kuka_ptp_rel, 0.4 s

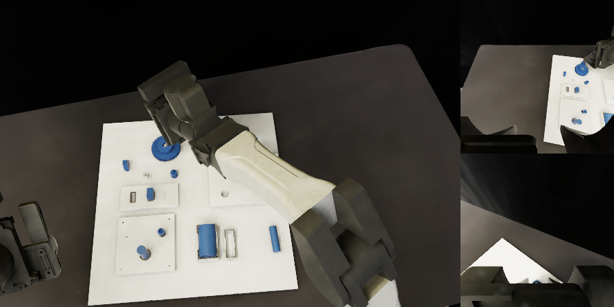R joints 24 139 112 -4 -1 0, 590 19 54, 76 37 -53, 43 -90 0, 33. L joints 0 73 71 -42 0 1, 334 251 207, 71 0 -71, -1 -100 -1, 74. Camera 146 -1 754, 44 -11 -89, -25 -97 -1

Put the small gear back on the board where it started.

R: PTP_REL {A1 -0.04, A2 0.03, A3 0.14, A4 0.01, A5 -0.02, A6 -0.02}
R: GRIP(33.4)
L: PTP_REL {A1 0.15, A2 -0.05, A3 -0.04, A4 0.02, A5 0.10, A6 0.11}
